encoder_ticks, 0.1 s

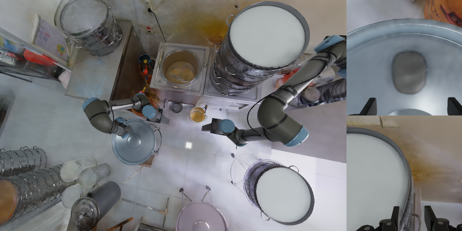R joints -123 -100 -66 -67 117 -30, 564 -733 649, 72 8 -69, 9 -100 -1, 35. L joints 46 -126 -131 -12 91 95, -232 746 -42, 0 0 -100, 66 -75 0, 88. Camera -118 -3 1308, 12 12 -99, 19 -98 -10
644,905,1302,1284,3379,1712,35,2575,611,559,1912,3088,3130,88

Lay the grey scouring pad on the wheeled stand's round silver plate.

done
